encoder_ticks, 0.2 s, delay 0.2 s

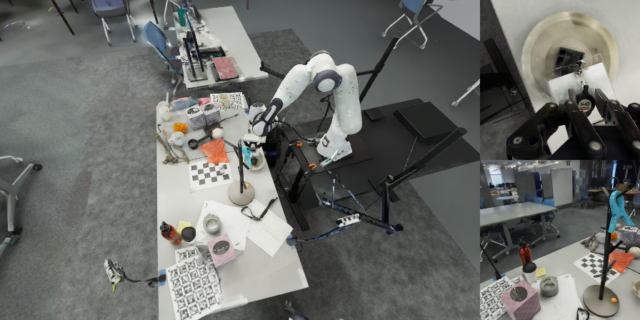R joints -22 26 2 -134 36 158 62, 480 -154 82, 10 21 -97, 91 -41 1, 31. Camera 811 676 1298, -15 -53 -83, -96 28 0
1800,2343,2074,522,2454,3847,2753,31

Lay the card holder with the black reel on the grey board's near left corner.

1755,2380,2045,589,2461,3809,2742,0
